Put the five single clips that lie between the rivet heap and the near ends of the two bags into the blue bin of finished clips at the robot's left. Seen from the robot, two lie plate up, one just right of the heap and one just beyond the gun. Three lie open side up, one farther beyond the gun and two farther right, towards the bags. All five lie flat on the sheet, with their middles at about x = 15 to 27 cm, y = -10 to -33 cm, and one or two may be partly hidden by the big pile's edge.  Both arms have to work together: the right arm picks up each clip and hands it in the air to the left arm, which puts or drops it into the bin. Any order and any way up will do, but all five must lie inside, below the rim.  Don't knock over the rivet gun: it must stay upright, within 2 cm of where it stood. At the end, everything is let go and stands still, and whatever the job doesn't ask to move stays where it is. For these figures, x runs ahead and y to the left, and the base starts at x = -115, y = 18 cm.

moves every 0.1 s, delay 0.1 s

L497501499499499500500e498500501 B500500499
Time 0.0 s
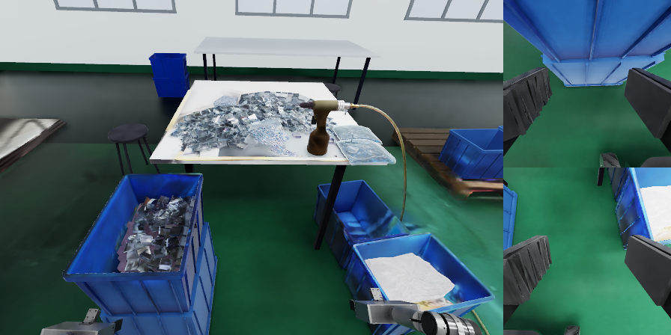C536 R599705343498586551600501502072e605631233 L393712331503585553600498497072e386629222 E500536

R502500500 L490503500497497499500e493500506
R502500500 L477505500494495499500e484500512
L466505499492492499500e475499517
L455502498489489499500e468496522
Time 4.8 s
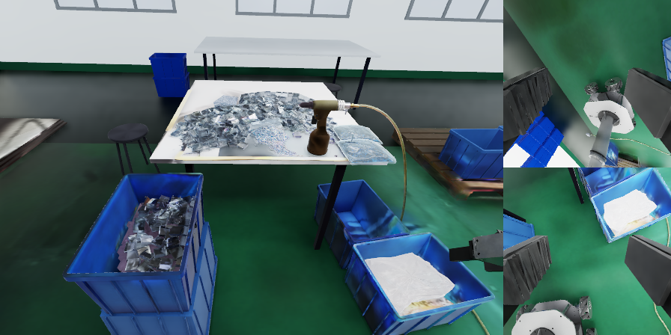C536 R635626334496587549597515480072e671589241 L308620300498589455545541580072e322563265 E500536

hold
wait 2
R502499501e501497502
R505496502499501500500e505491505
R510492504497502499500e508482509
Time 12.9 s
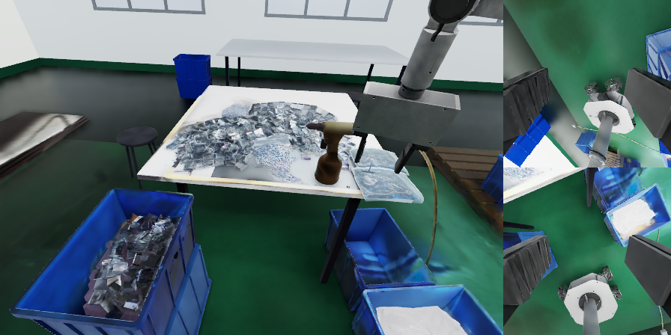C536 R572576360509597521590501457072e621504302 L307621296499589455544541580072e322564262 E500536

B515487506
B514487506
B515487506
B514487506
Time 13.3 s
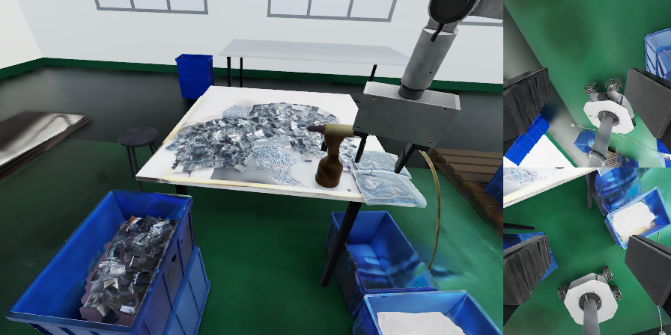C536 R570575359509597521590501456072e619503301 L305620298499589455545541580072e320563264 E500536

B514487506
B514487505
B514487505
B515487506
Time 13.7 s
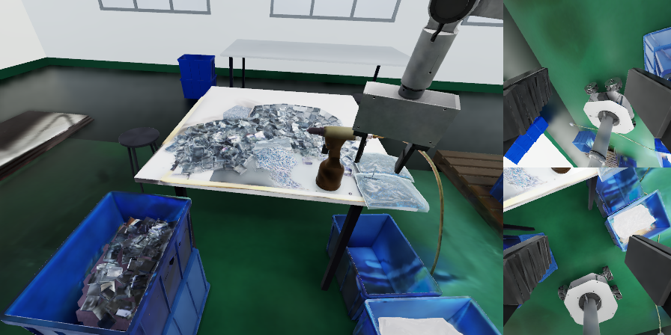C537 R573577361509597521591501458072e623505303 L309622294499589455543541581072e325565260 E500536

B515487506
B515487506
B514487506
B514486506
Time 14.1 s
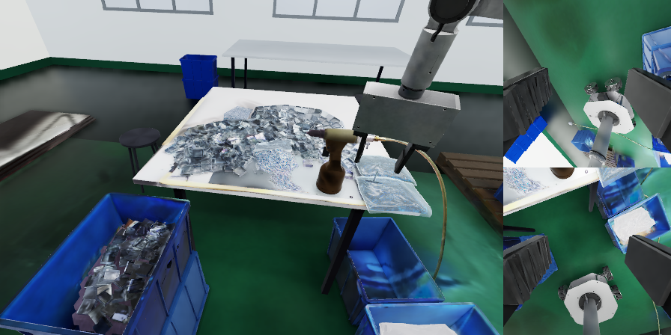C536 R571579364509597521590501457072e620507306 L307624300499589455544541580072e322567266 E500536

B514486506
B514487506
B514487506
B514487506
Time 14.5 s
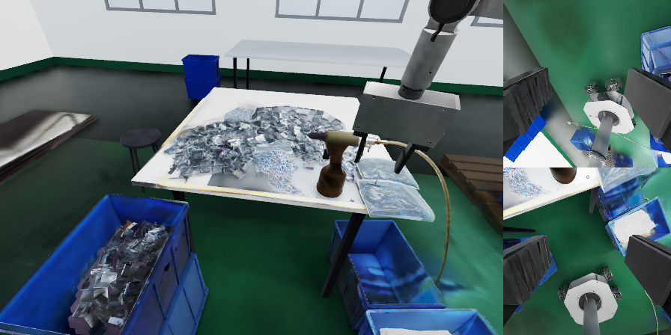C537 R570581361509597521590501456072e618509303 L305626301498589455545541580072e319569266 E500536

B514487506
B515487506
B515487505
B515487505
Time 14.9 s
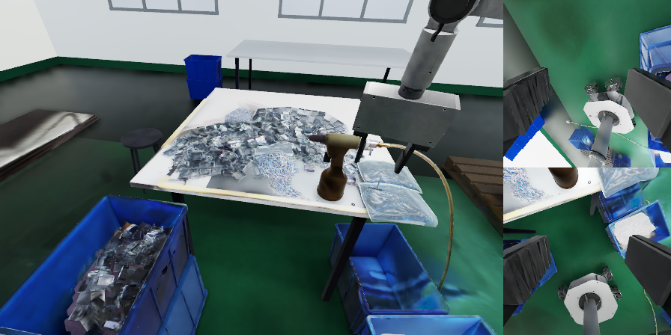C536 R571575360509597521590501457072e620503302 L307620295499589455544541580072e322564261 E500536

B514487505
B514486506
B514487506
B514487506
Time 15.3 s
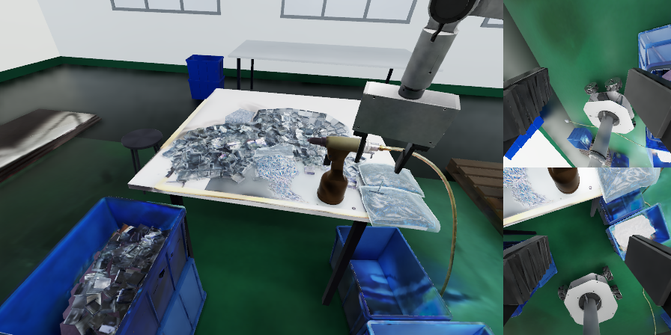C536 R568577365509597521591501458072e617505307 L304622300499589455543541580072e319565266 E500536

B514487506
B514487506
B514487506
B514487506
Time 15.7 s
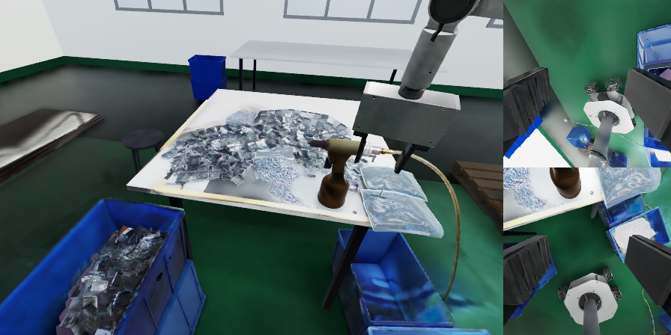C537 R575576358509597521590501456072e623504300 L310621297498589455545541580072e324564263 E500536

B514486506
B514486506
B515486506
B515487506
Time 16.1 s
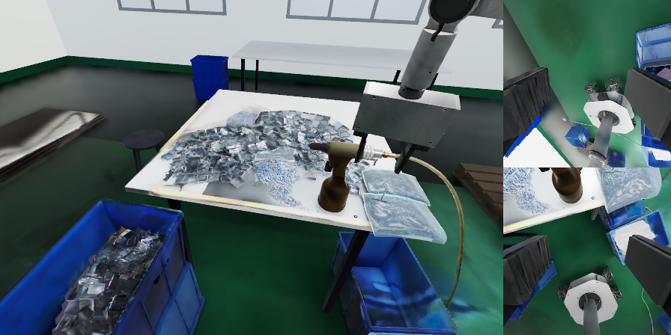C537 R575576355509597521590501457072e624504297 L310621291499589455544541580072e325564257 E500536

B515487505
B514487505
B514487506
B514487506
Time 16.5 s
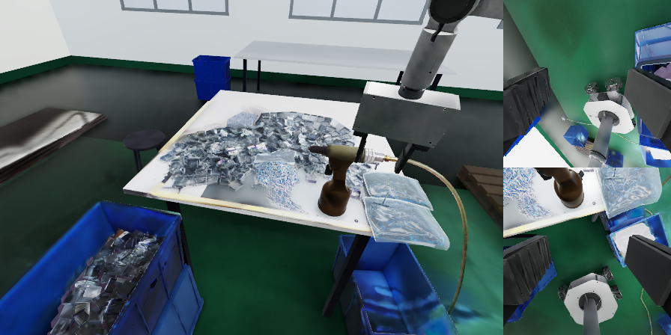C536 R571578359509597521590501457072e620507301 L306623296499589455544541580072e321567262 E500536

B514487506
B514487506
B514487506
B514487506
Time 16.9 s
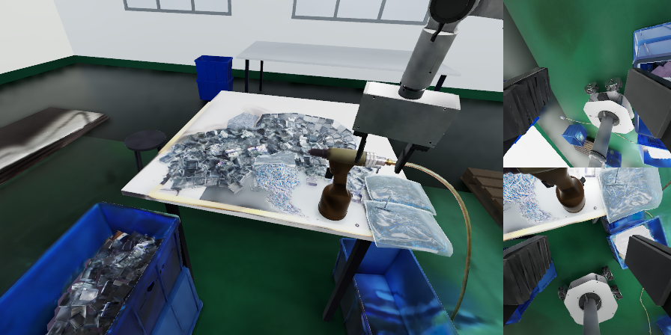C536 R573575359509597521590501456072e622503301 L308620298499589455545541580072e323563264 E500536

B514487506
B514487506
B514487506
B514486506
